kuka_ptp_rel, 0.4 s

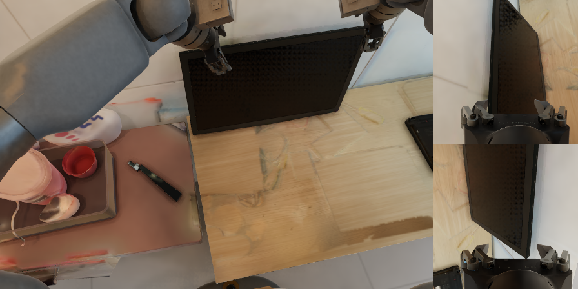R joints -87 -66 40 79 51 -16 -50, 629 -409 417, 44 -31 -84, 88 0 47, 81. L joints 110 71 -89 -76 -69 26 42, 631 -68 415, 40 -47 -79, -89 1 -46, 80. Camera 129 56 927, 45 -9 -89, -19 -98 0

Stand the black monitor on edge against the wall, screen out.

R: PTP_REL {A1 1.49, A2 0.32, A3 -0.33, A4 1.67, A5 -0.13, A6 -0.35, A7 0.05}
R: GRIP(79.7)
L: PTP_REL {A1 -2.55, A2 0.23, A3 2.62, A4 -1.67, A5 -2.99, A6 -0.96, A7 -1.11}
L: GRIP(78.7)
